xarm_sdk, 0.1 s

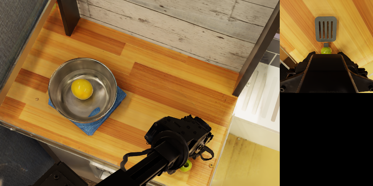R 243 -93 15, 0 0 -100, 80 -60 0, 37. Camera 73 -84 768, 32 12 -94, 36 -93 0
arm.set_servo_cartesian([242.9, -92.7, 15.5, -179.9, -0.2, 53.4])
arm.set_gripper_position(635)

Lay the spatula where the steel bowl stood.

arm.set_servo_cartesian([246.9, -93.9, 35.9, -181.1, -0.5, 53.4])
arm.set_gripper_position(666)
